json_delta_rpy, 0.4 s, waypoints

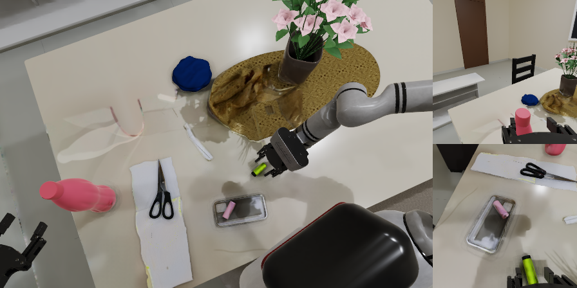R 233 -135 40, 3 49 -87, 100 -6 0, 43. L 371 353 336, 62 -69 -37, -75 -66 0, 58. Camera 192 62 873, 20 -14 -97, -57 -82 0

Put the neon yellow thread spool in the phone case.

{"right": {"position": {"x": 1.5, "y": 11.2, "z": -17.0}, "rotation": {"roll": 0.5, "pitch": 0.0, "yaw": -0.4}, "grip": 0.69}, "left": {"position": {"x": 0.1, "y": -0.1, "z": -0.2}, "rotation": {"roll": 0.1, "pitch": 0.0, "yaw": 0.0}, "grip": 0.91}}
